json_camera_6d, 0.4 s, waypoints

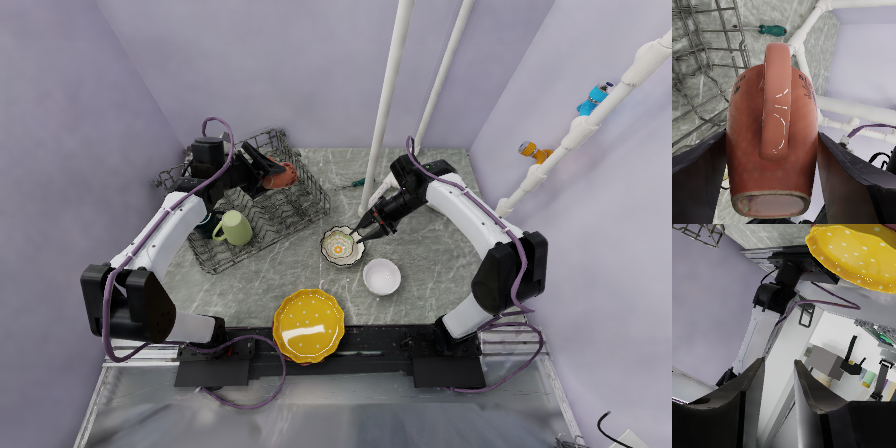R 55 27 716, -72 50 48, 59 81 4, 22. L -167 -129 779, 50 -35 79, 55 -58 -60, 64. Camera 855, 2 -52 -86
{"right": {"position": [0.055, 0.027, 0.716], "rotation": [0.368, -0.311, 0.876, 0.588, 0.808, 0.039], "gripper": 0.022}, "left": {"position": [-0.167, -0.129, 0.779], "rotation": [-0.668, -0.737, 0.101, 0.549, -0.580, -0.602], "gripper": 0.064}}

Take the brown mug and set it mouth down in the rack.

{"right": {"position": [0.054, 0.058, 0.802], "rotation": [0.630, -0.500, 0.594, 0.666, 0.742, -0.082], "gripper": 0.021}, "left": {"position": [-0.292, -0.138, 0.865], "rotation": [-0.467, -0.883, 0.031, 0.875, -0.467, -0.126], "gripper": 0.023}}
